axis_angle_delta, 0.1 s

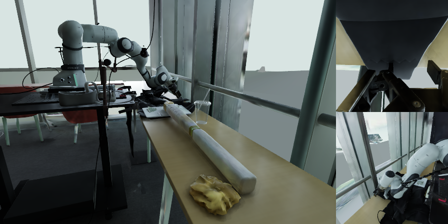R 801 253 20, 56 4 -83, -8 100 -1, 59. Camera 258 -1316 372, 25 93 -28, 96 -26 0

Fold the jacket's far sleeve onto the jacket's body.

position: 0.2 0.0 -1.1; rotation: 0.24 -0.92 -0.32 0.7; gripper: 5.9
